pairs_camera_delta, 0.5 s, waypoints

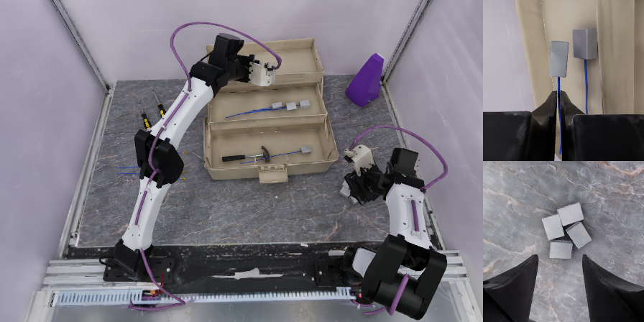R 357 81 935, -25 -7 97, 80 -58 16, 49. L 11 -310 980, 54 -33 77, -7 90 43, 2. Camera 943, -2 -50 -86

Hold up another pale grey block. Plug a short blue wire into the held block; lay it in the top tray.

R: position x=+15 y=+12 z=+9 rotation rx=-2.8 ry=+3.1 rz=+4.7 grip=-1 | L: position x=-11 y=-8 z=+11 rotation rx=+1.5 ry=-3.4 rz=-2.1 grip=-2
